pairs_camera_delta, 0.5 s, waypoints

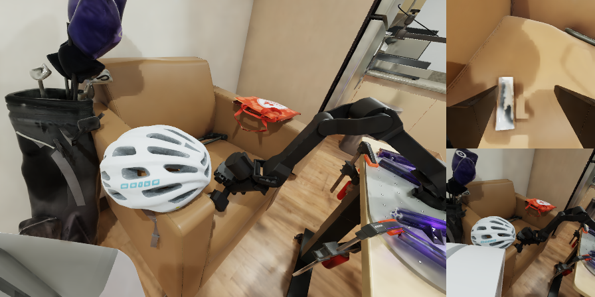R -25 140 647, -66 22 71, 47 -61 63, 77. Camera 343, 14 -80 -58

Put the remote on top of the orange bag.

position x=-18 y=+37 z=-19 rotation rx=-6.8 ry=+1.0 rz=+3.4 grip=-1
